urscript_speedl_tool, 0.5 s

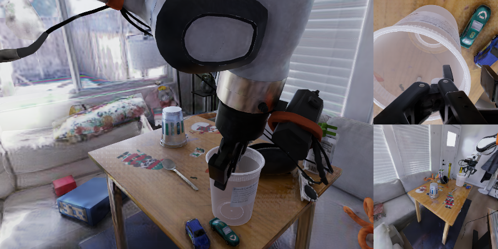R 65 264 384, -11 96 25, -53 15 -83, 36. Camera 392, -1 38 92, 100 3 0

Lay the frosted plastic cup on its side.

speedl(in_tool([0.000, 0.001, -0.001, 0.00, 0.00, 0.00]), a=5)
rq_move(152)
